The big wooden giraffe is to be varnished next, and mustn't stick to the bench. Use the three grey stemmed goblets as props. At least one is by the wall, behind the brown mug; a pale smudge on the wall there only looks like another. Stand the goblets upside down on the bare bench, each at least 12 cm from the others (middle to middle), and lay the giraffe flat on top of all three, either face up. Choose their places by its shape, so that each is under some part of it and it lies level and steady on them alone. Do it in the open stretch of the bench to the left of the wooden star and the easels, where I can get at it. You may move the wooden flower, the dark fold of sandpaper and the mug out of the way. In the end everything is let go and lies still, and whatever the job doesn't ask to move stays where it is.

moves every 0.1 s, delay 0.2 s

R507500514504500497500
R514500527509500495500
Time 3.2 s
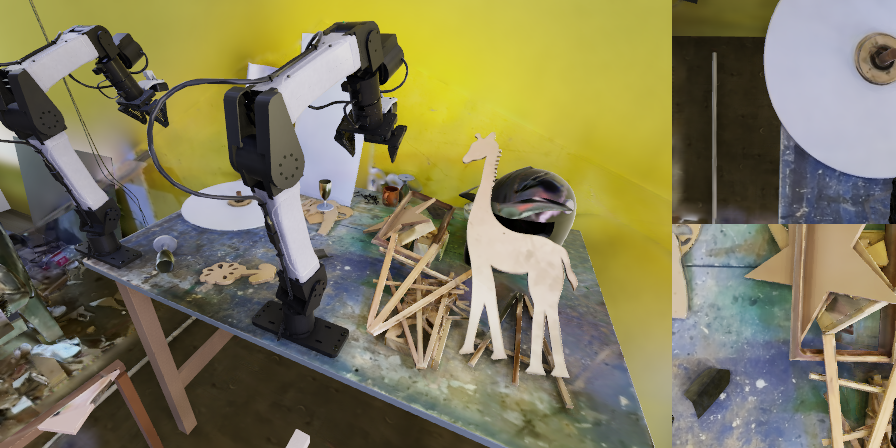C530 R523561429518589541590501457094 L365561505520589540590500456094

R519500537512500493500
R522503544513500493500
R523505548514500493500
R523507550514501493500
R517502538512501495500
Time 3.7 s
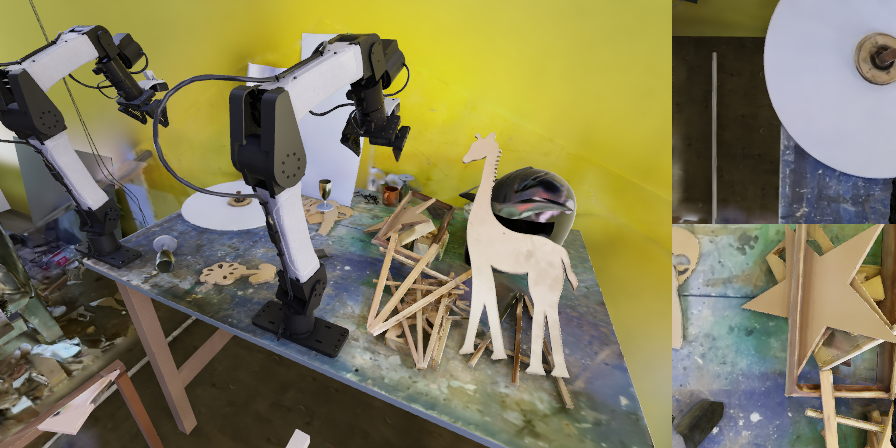C530 R527563437522585547591500458094 L365561505520589540590500456094

R517500539513501494500
R519500541514501494500
R520505547514500494500
R521509550514500494500
R521509551514500494500
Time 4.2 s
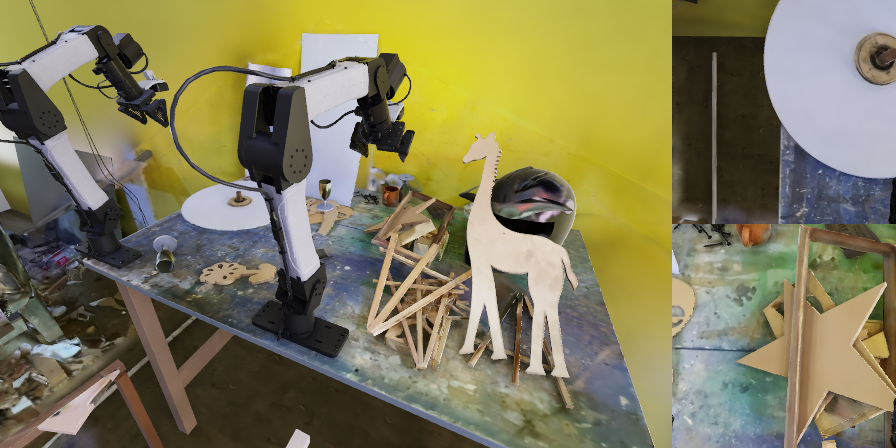C530 R533568450526579556591499459094 L365561505520589540590500456094

R519506549514500494500
R520505549515500494500
R520506548515500494500
R519506547514500494500
R518507548514499495500
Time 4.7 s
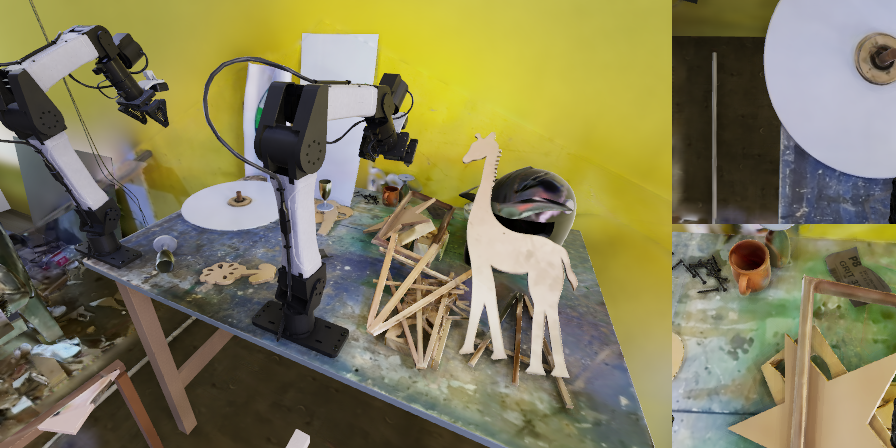C530 R540576466529571564591499459094 L365561505520589540590500456094

R517507548514499495500
R517507546514499495500
R515511545513499496500
R514513544512499496500
R512514543511499497500
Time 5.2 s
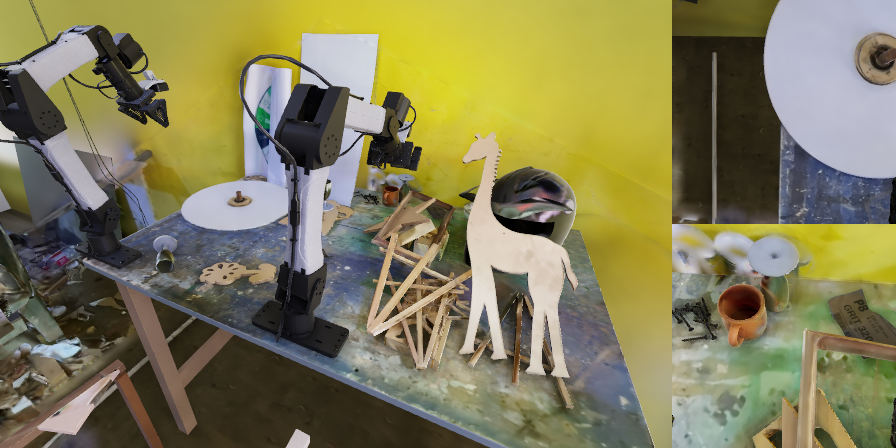C530 R547585481532564570591498460094 L365561505520589540590500456094

R513513544511499497500
R514510545511499497500
R515503545512499496500
R512491537512499496500
R510487533512499496500
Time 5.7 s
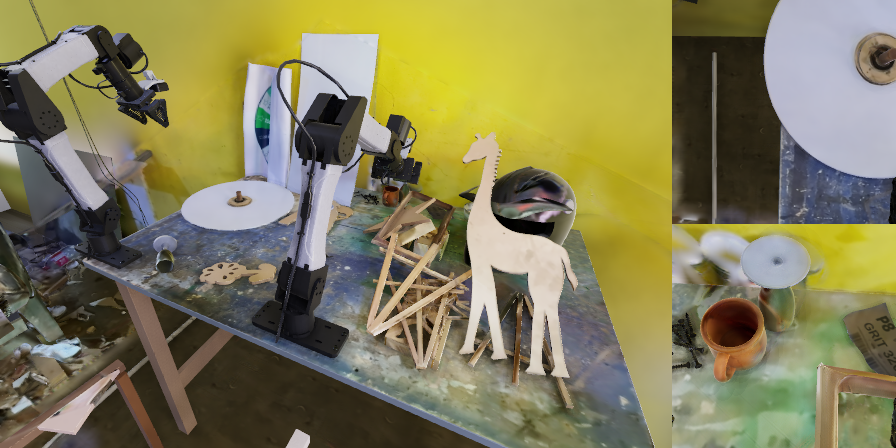C530 R552599493532561572592499460094 L365561505520589540590500456094

R509485531512499496500
R508488531512499496500
R506492528510499497500
R504492526509499498500
R504488524509499498500
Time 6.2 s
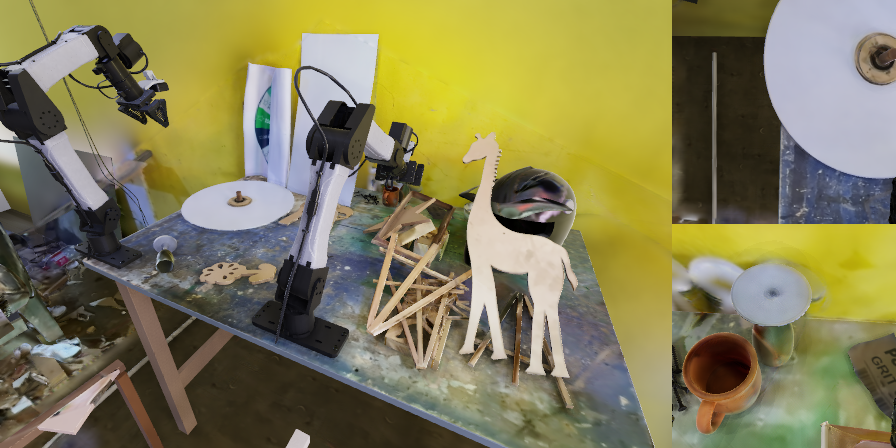C530 R555602501534556576592498460094 L365561505520589540590500456094

R504486522509499497500
R504487521508499498500
R504489521508499498500
R503490521508499498500
R501490517507499498500
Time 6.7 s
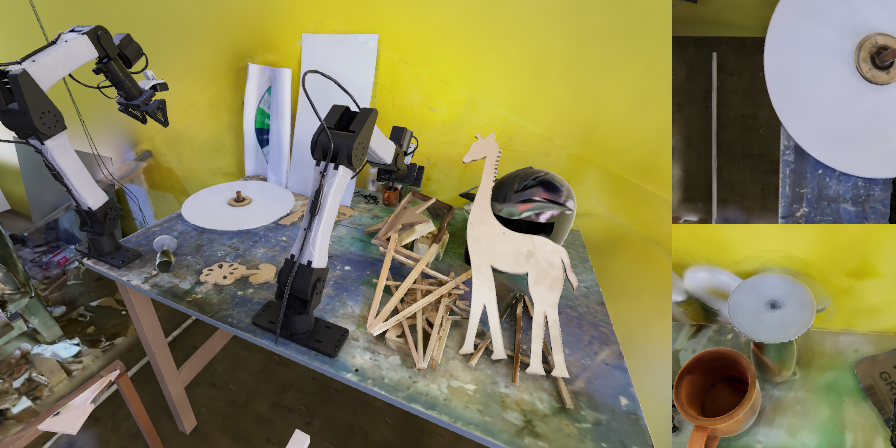C530 R557604505534554577592498461094 L365561505520589540590500456094

R500488515507499498500
R500485514507499498500
R501485514507499499500
R500486513506499499500
R500486513506499499500
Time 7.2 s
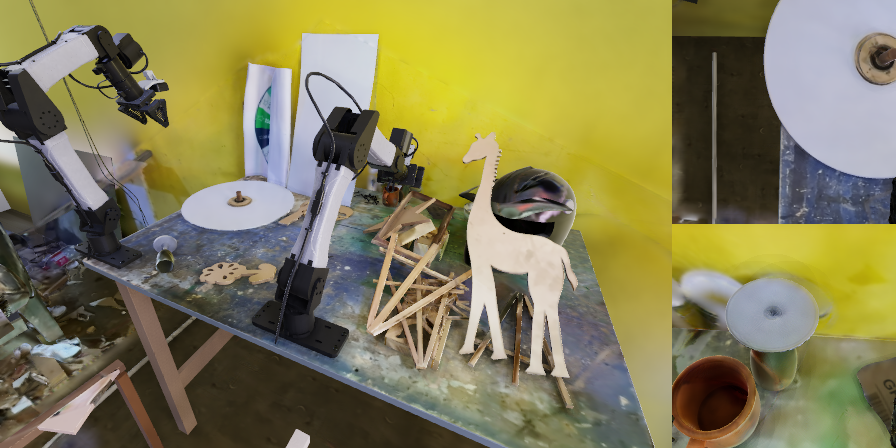C530 R557605506534553578592498461094 L365561505520589540590500456094

R499489511505499499500
R499493507504499500500
R499498504
hold
hold
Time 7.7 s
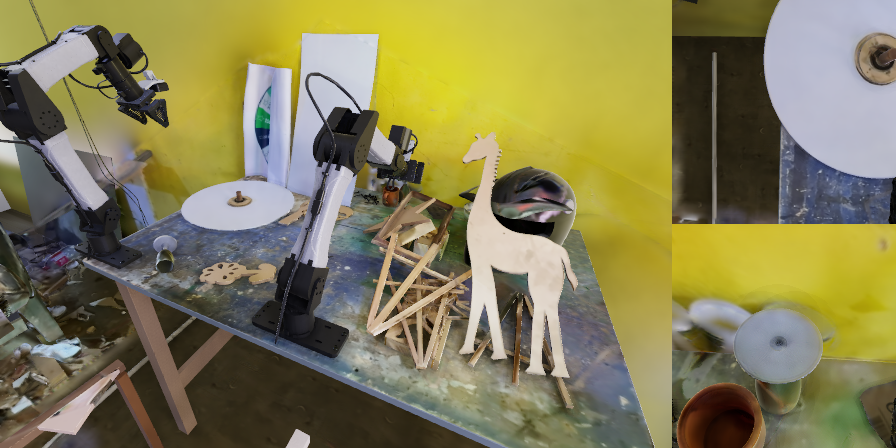C530 R558602509535549580592499461094 L365561505520589540590500456094

hold
hold
hold
hold
R504505505500500499493
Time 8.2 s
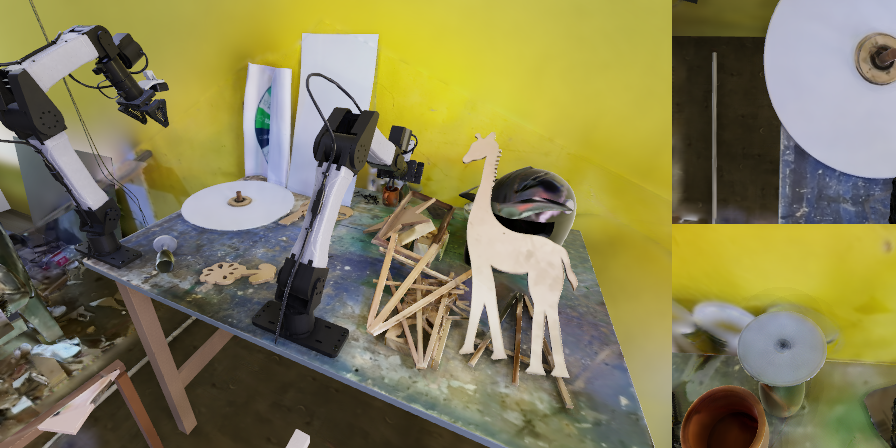C530 R557602510534548581592500461094 L365561505520589540590500456094

R506510511501500499493
R508520517500500499487
R508526518499500500490
R506523515499500500495
R505515515
R504507515
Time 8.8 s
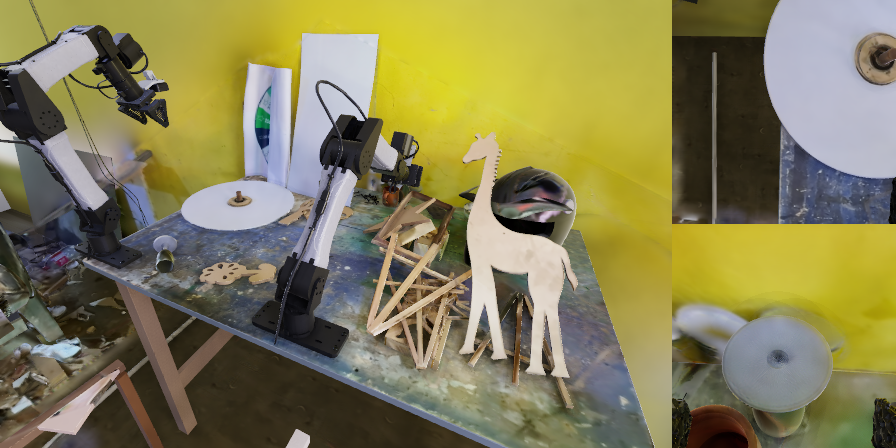C530 R560608515534548581592500462079 L365561505520589540590500456094

R504502515
R502504509
R501507506
R501509505497501501500
R501509505497501501500
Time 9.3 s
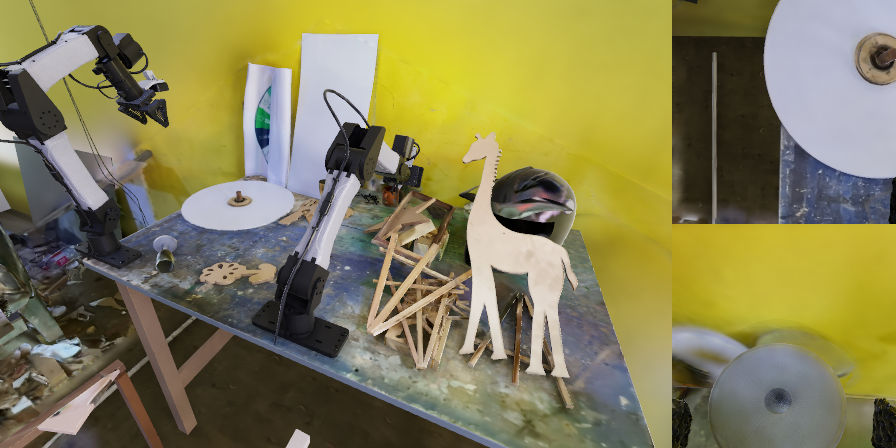C530 R563610521534545582593499462078 L365561505520589540590500456094

R501511504496501502500
R501512504495501502500
R500513502495501502500
R499514499495501502500
R497515497494501502500
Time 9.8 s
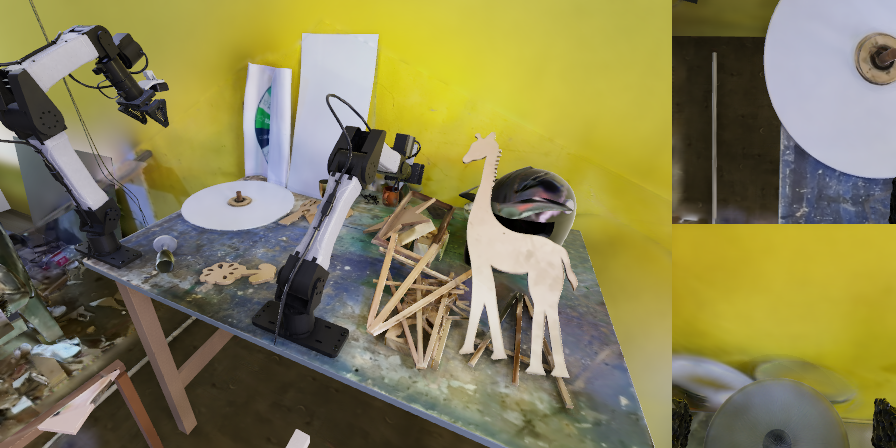C530 R564608525534543584593499462078 L365561505520589540590500456094

R497514496495501502500
R498513496495501502500
R498513496495501502500
R499512496495501502500
R499509497497501501500
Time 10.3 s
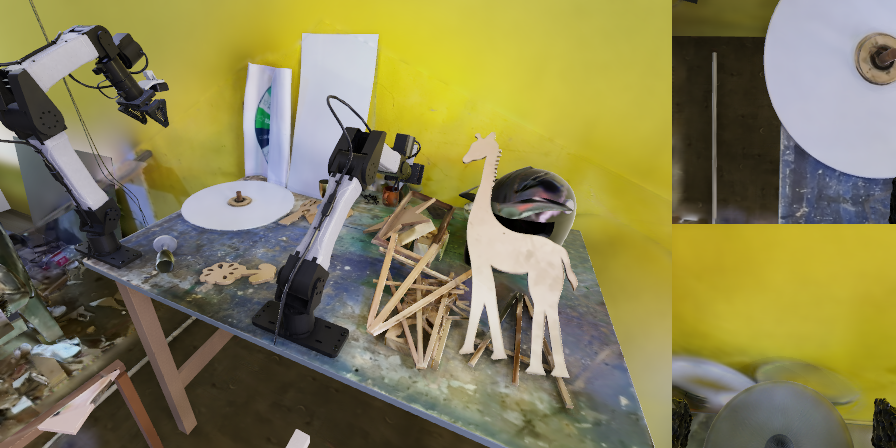C530 R564609525534544583593500463078 L365561505520589540590500456094

R500505498
hold
hold
hold
R501500499499501500469
R501500499500501500469
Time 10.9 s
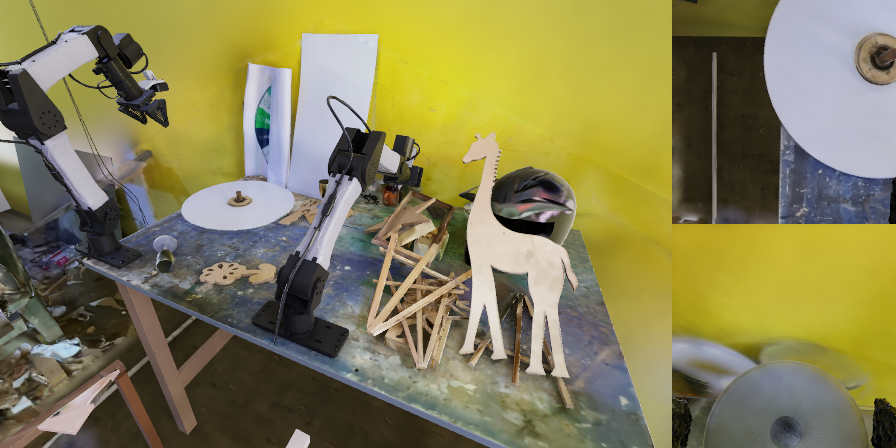C530 R563612525533547582593500463078 L365561505520589540590500456094

R501500499500501500484
R500500500500500500489
R500500500500500500489
R500500500500500500489
R500488498499500500490
R499477497497500501490
R499453497
R499429498
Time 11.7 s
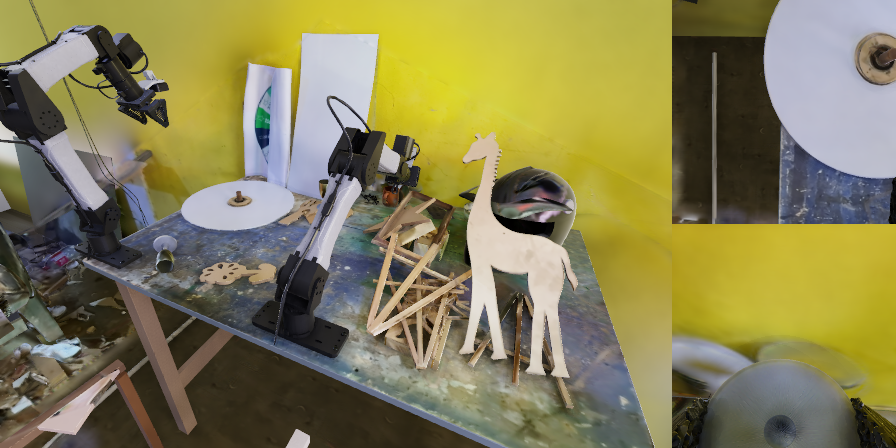C530 R563612525533548581593500462059 L365561505520589540590500456094

R499417499503500498490
R498416498505500497490
R497438495503499498490
R496453495503499498490
R496463495503499498490
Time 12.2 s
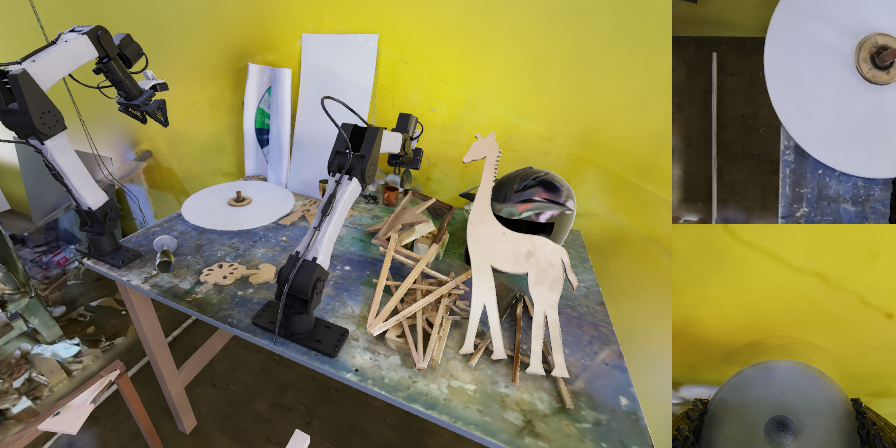C530 R564597526533550580592500461059 L365561505520589540590500456094

R497468495503499498490
R497466496504499498490
R498464497505499497490
R498464498505499497490
R499467499505499497490
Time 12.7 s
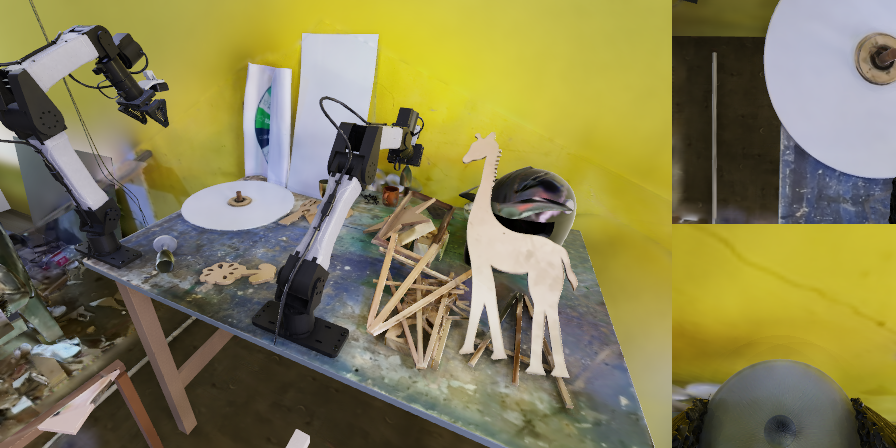C530 R564595525533552579592500461059 L365561505520589540590500456094

R500479500504499498490
R500494501
R501505501
R501508501
R501508501
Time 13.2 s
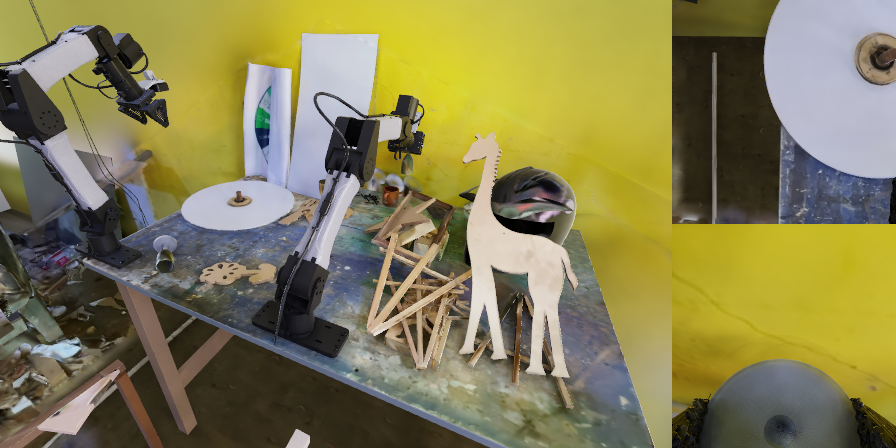C530 R563584524534547581592500461059 L365561505520589540590500456094

R501508501
R501508501
R501508501
R501508501
R500507502
R500507502
R492505494501502499490 L503507493496493499500
R484503485503504499490 L506513485491486498500
R475503475503504499490 L510519479488484499500
R469481474506504497490 L509522475487483499500
R469462475510505495490 L507523473486483500500
R477466481509505496490 L502517476489485501500
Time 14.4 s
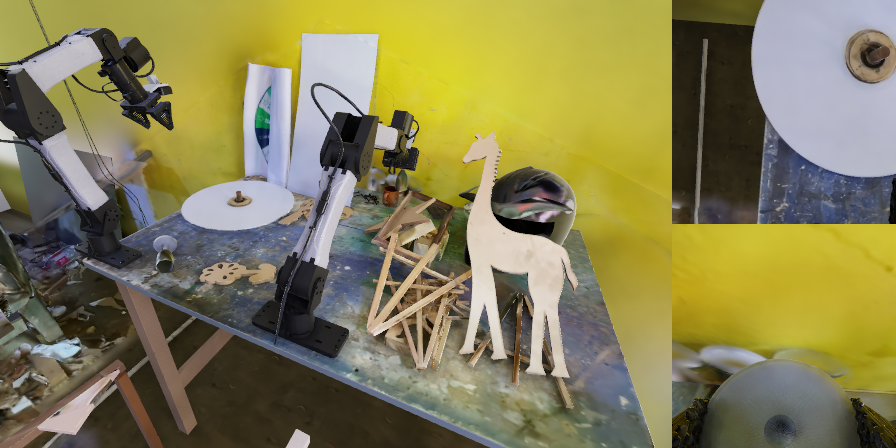C530 R558596518533553578592500461059 L369564503519591536593495463094

R480475479508506497490 L502515475489485501500
R480483475507507498490 L503517473488484501500
R475489467505508499490 L505521469486484502500
R481483477506507498490 L501516474489487502500
R481479478507508497490 L500515474489486502500
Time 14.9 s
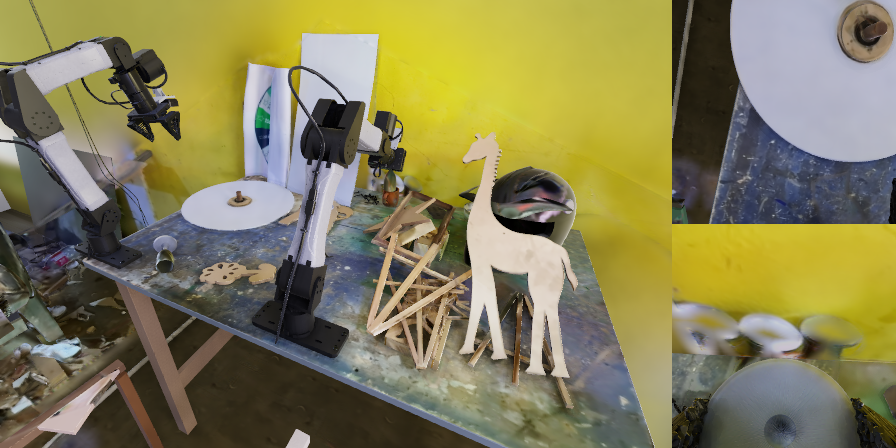C530 R546594508535550579592500460059 L374571496516595525597490478094

R481481475507508498490 L500516472488485502500
R475489467505509499490 L503520467487485502500
R482487474505508499490 L500515472489488502500
R482487475506508499490 L499515470489487502500
R482489472505509499490 L499514468488487501500
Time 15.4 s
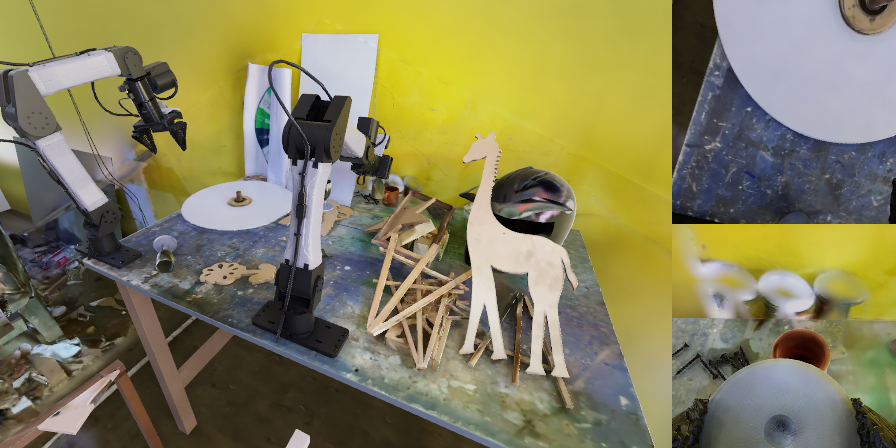C530 R535595498538550578590500457059 L378578489513598515599488492094

R476495465504509499490 L501518462486486501500
R481491473504508499490 L499514467488488500500
R483490473505509499490 L499514466487488500500
R483493470504510499490 L499514463486487500500
R478498463503511500490 L501517459485487501500
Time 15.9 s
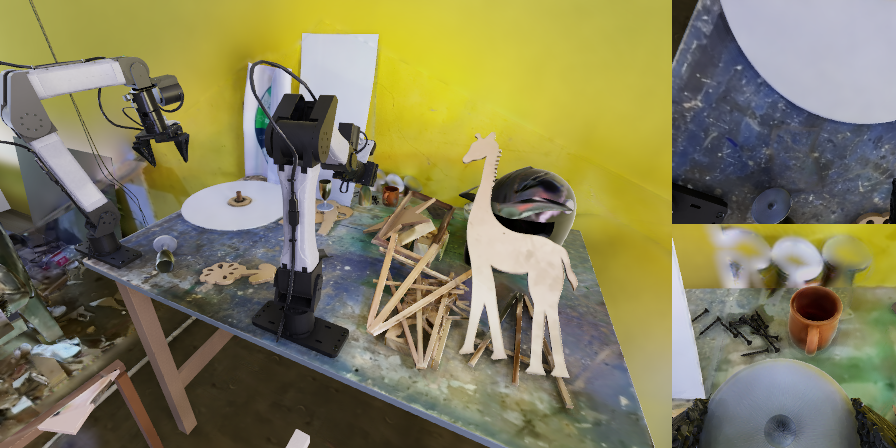C530 R525596489541549577588500453059 L380584481511599506599488506094

R483495471503509500490 L499513465488489501500
R485495470504510499490 L499513465488488501500
R485498467503511499490 L499514464487488500500
R478503461502511500490 L500517459486487500500
R485499469503510500490 L500512467489489499500
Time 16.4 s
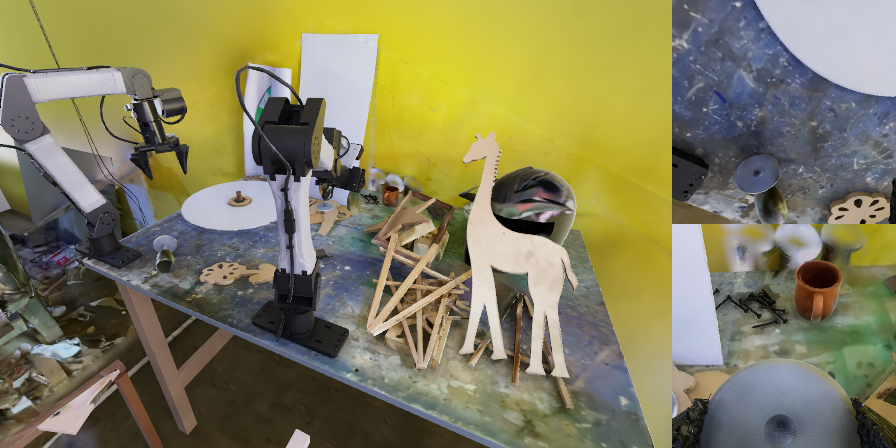C530 R515597479544549575586500449059 L382590470511599494598490518094

R487501467502511500490 L501512468490490499500
R487506463500511499490 L500513467489490499500
R481511457498511499490 L499517462488490500500
R487509462498511499490 L499513469489491501500
R486508465499509500490 L499512469490491501500
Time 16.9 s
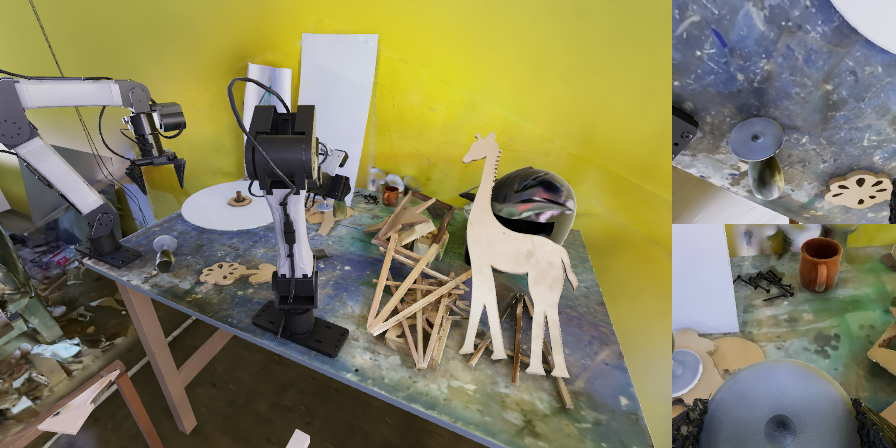C530 R504598469547546575584502446059 L382596458512598483596493529094

R483508465499507500490 L498514467489490501500
R475509464500505500490 L496517461488490501500
R482507469500505500490 L496513468490491501500
R490514472498506499490 L498506480493493500500
R497520475496507498490 L499501489495494501500
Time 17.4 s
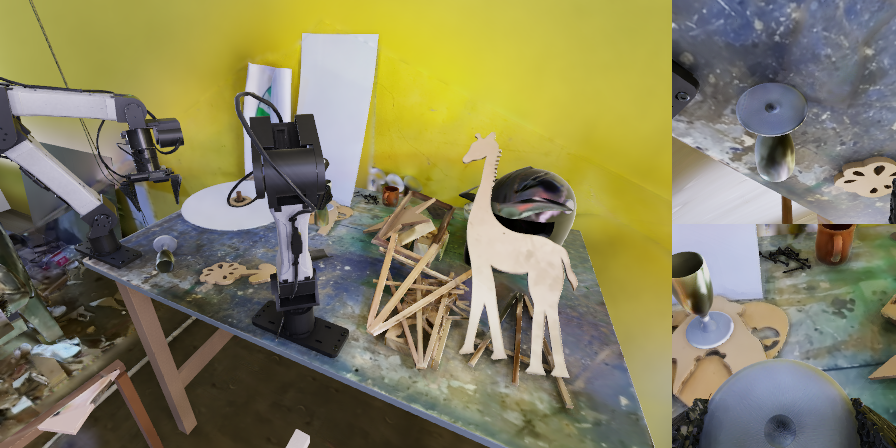C530 R491599460545546577585505447059 L382603446513596473593498536094

R497524476495505497490 L498500493496496501500
R498522478496505496490 L496500493496498501500
R504517482496505496490 L495501493497499502500
R508516486497506496490 L495501493497499502500
R511516488497506496490 L495501493497499502500
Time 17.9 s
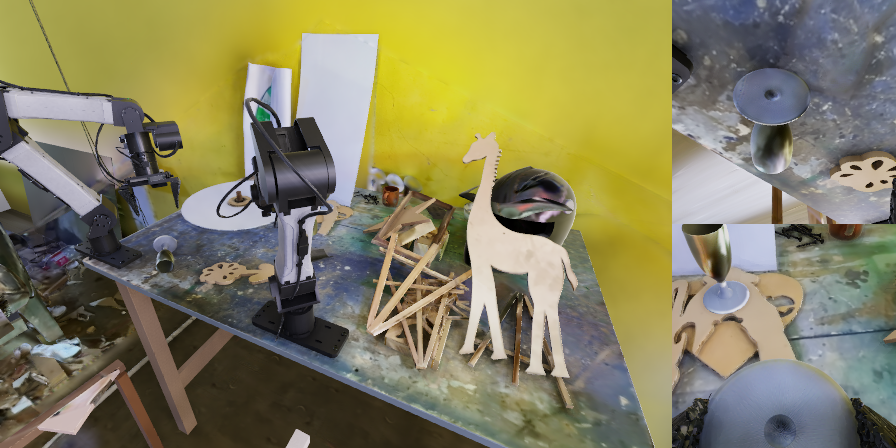C530 R484603455543547577586506448059 L383604444515595471591497540094

R510519489497506496490 L495500494
R509517491498505497490 L496500496
R508514492500505497490 L496500497
R508512492500505497490 L496500497
R508512493500505497490 L496500498
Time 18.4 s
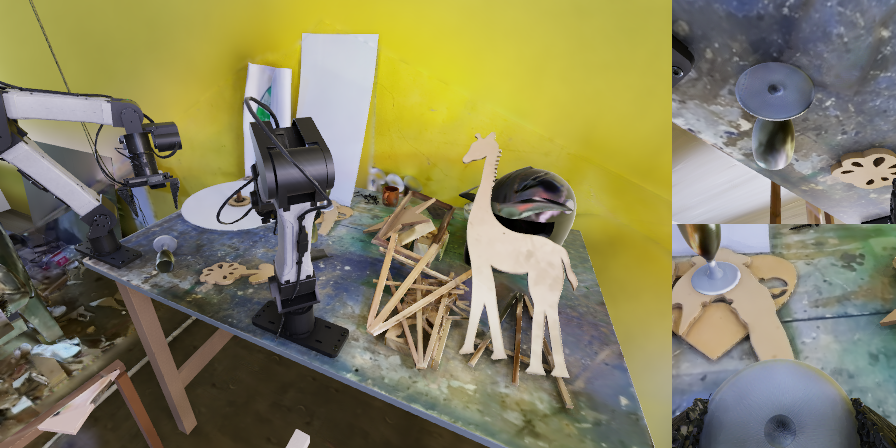C530 R484608453545549575585503447059 L383604443516594470591498541094

R508509493500505497490 L496500498
R508506493500505497490 L497500499
R508504492500505497490
R508504492500505497490
R508505492499505497490
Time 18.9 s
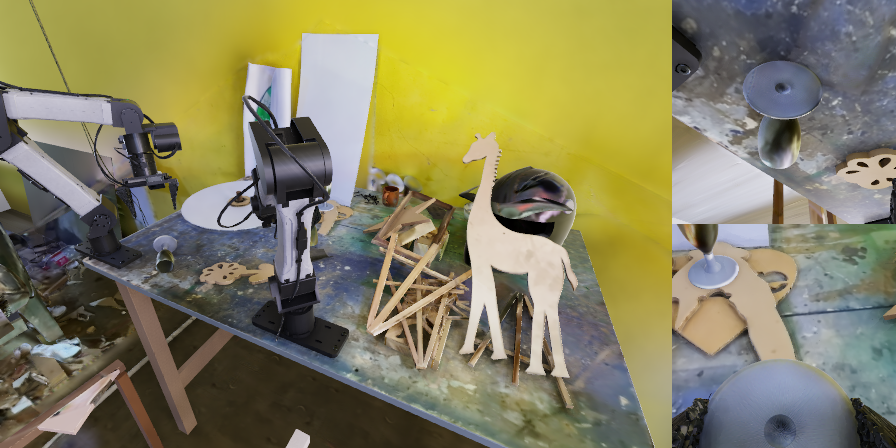C530 R484610453545549575585504447059 L382604443514594469591500541094

R508505492499504497490
R507505493499504497490
R505504494499503497490
R503501497
R502500499
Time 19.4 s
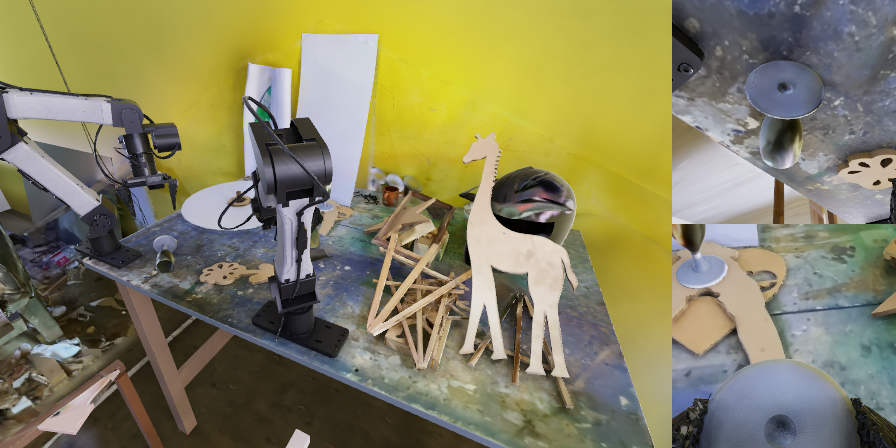C530 R486611452548548574583502445059 L382604442514594469591500541094

hold
hold
hold
R500501500499499500526
R500501500499499500526
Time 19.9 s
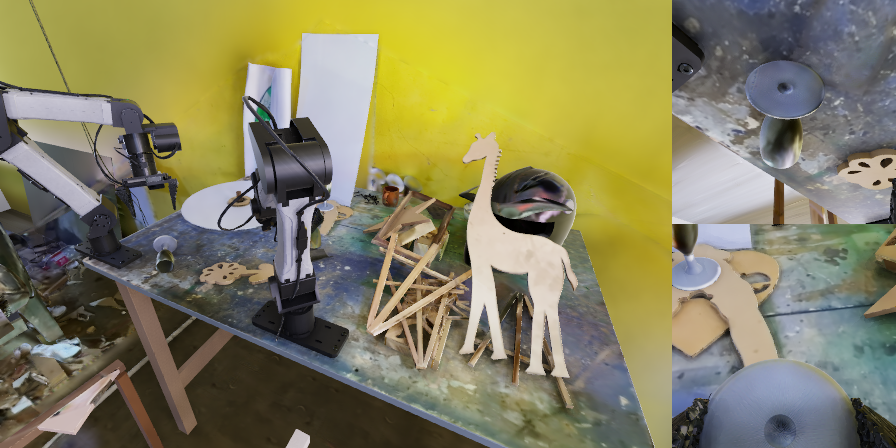C530 R486611452549547573583501444059 L382604442514594469591500541094

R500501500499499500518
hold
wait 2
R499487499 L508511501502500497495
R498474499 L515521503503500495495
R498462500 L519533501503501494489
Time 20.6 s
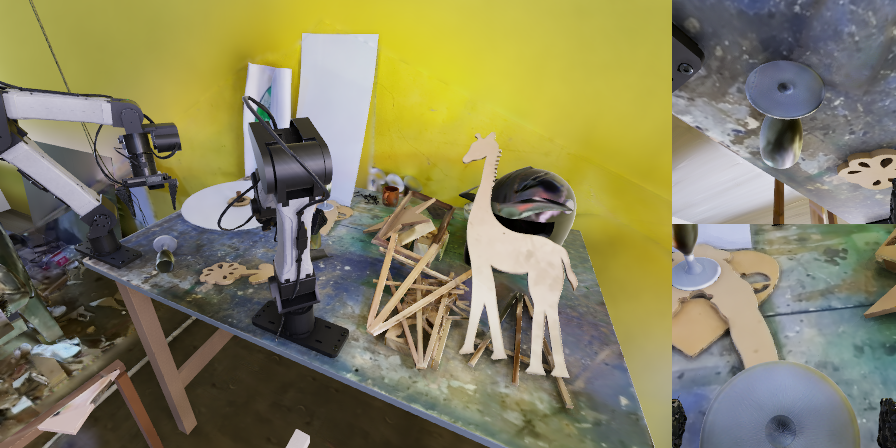C530 R486611451549547573583501444083 L381604442514594469591500541093

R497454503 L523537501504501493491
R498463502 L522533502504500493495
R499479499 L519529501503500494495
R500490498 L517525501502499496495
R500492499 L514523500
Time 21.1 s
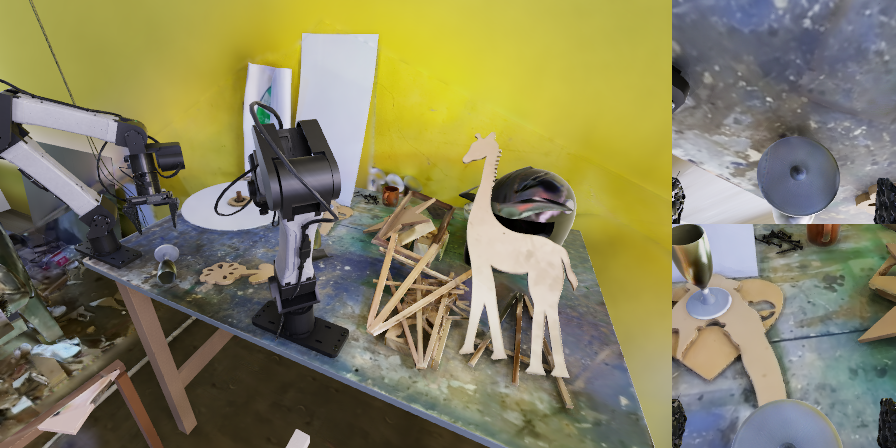C530 R486600452549546574583503444083 L382617439513594468593500538081

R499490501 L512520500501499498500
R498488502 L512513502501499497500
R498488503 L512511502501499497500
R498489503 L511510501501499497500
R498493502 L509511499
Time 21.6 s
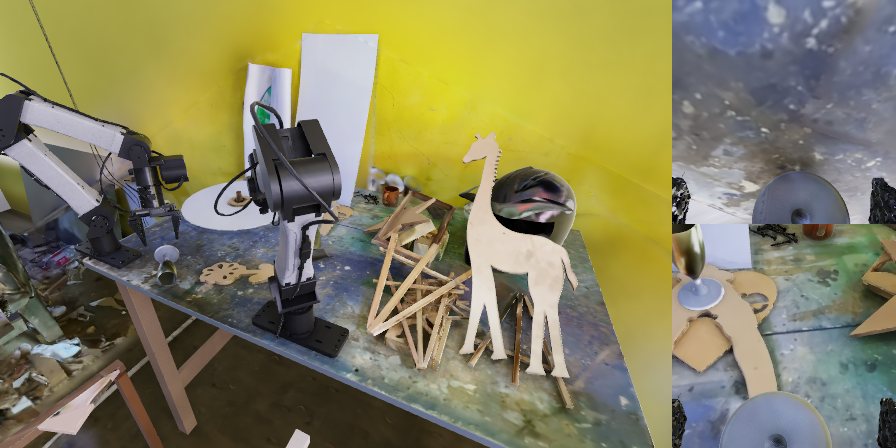C530 R486600451550548572583500444083 L383624438512594468593501537077

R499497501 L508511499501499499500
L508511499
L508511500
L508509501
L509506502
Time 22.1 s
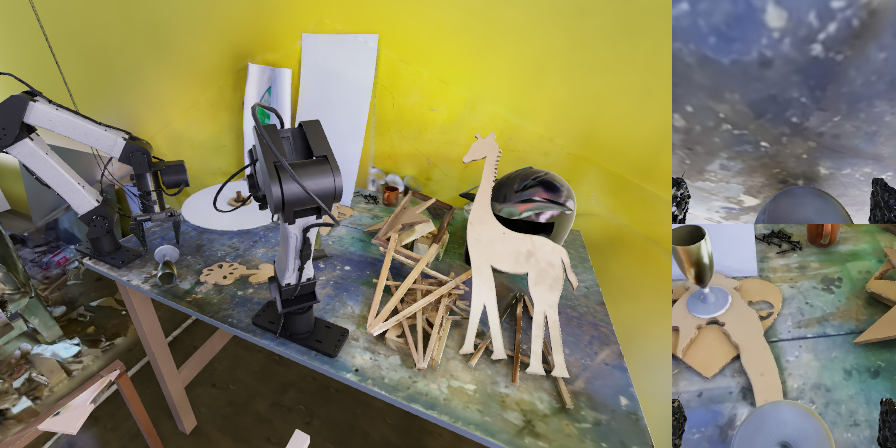C530 R486598451549548573583501445083 L383627437511594467593501536077

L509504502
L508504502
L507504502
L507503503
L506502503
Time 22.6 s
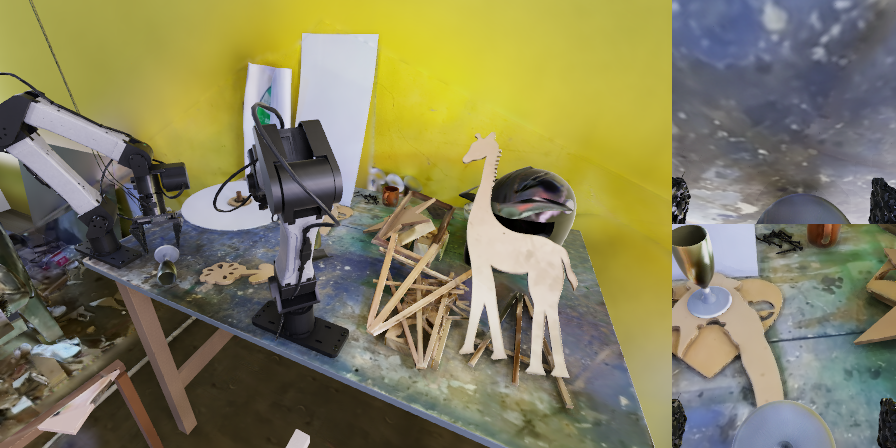C530 R486598452548548573583501445083 L383629436512594468593501536077

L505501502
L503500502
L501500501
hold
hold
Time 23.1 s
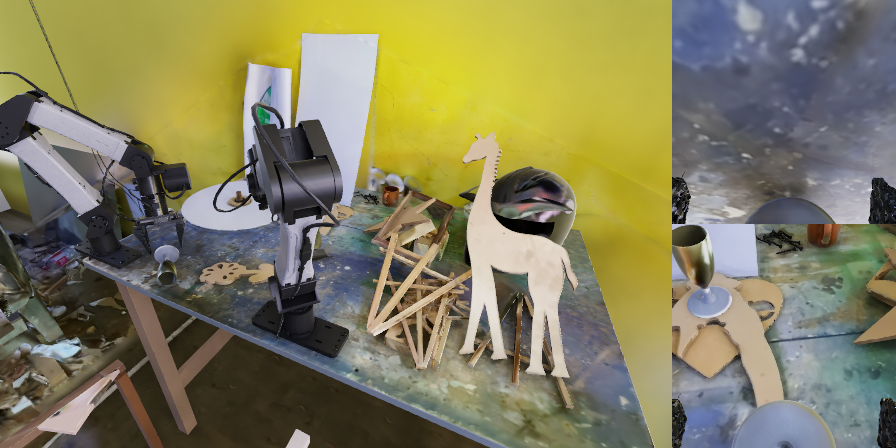C530 R486598452548548573583501445083 L385629437514594468593499537077

L505500494
L510499487
L513499482
L514498483500498500500
L515497486500497500500
L514497491500496499500
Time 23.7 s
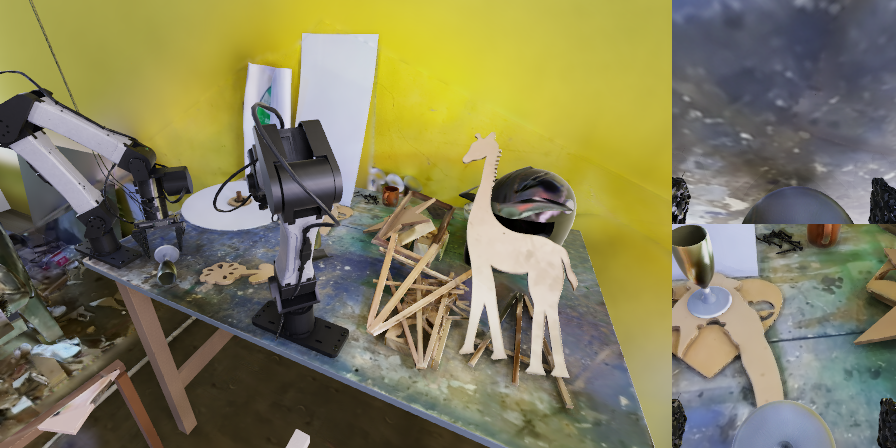C530 R486598452548548573583501445083 L386630432511594467594501534077

L514495493501497498500
L514494495501497497500
L514494494501498497500
L514494495501498497500
L514494494501498497500
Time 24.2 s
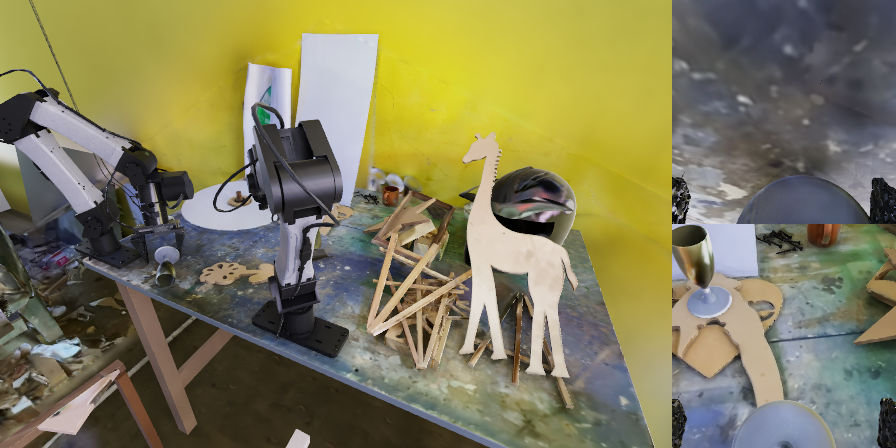C530 R486598452548548573583501445083 L388631427510594467593503535077

L514493494501498497500
L513493496501498497500
L513493499500498497500
L512493501500499497500
L511493502501499497500
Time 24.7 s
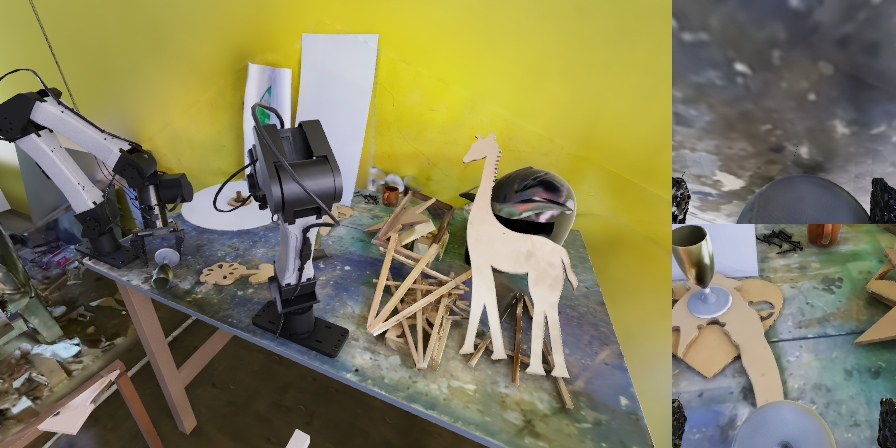C530 R486598452548548573583501445083 L389631424510594467593503536077

L511493502501500496500
L511493502501500496500
L509494501500500497500
L505496501
L502498501
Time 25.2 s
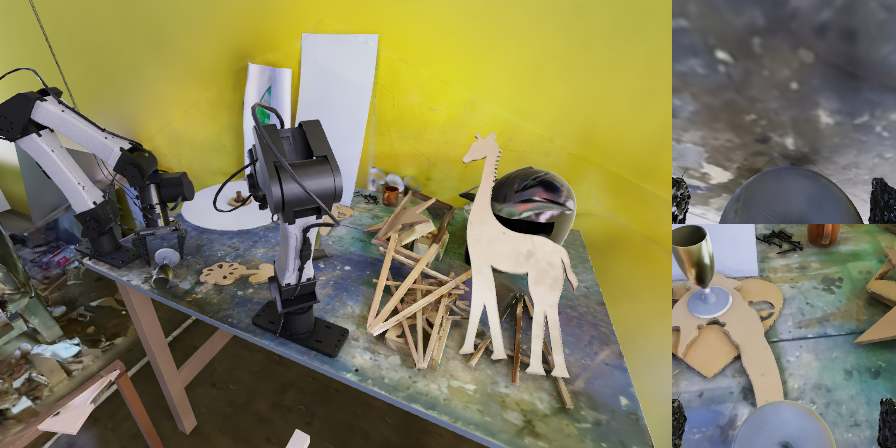C530 R486598452548548573583501445083 L391630424511594467593502537077

hold
hold
L500499498500504500504
L501499497500508500500
L502499496500512500505
L500500495500515501500
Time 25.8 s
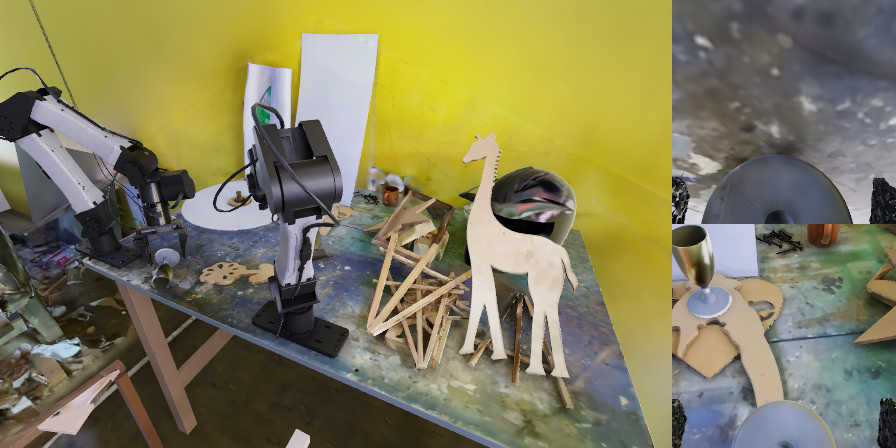C530 R486598452548548573583501445083 L392629424513594468593500536079

L498500494500516501500
L496500493500517502500
L494500495500513502500
L491501496500509503500
L489501497500506504500
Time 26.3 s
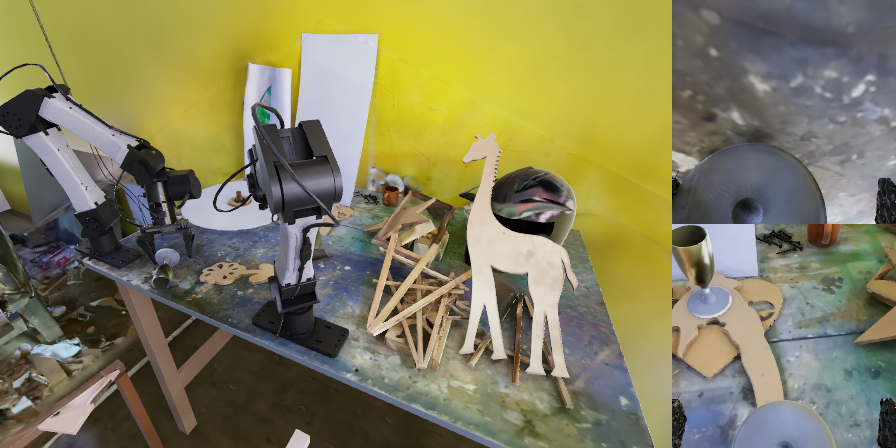C530 R486598452548548573583501445083 L396628423510594467597497523083

L489501497500504504500
L489501498499504504500
L489502498499503504500
L491501498499503504500
L493501498499501503500
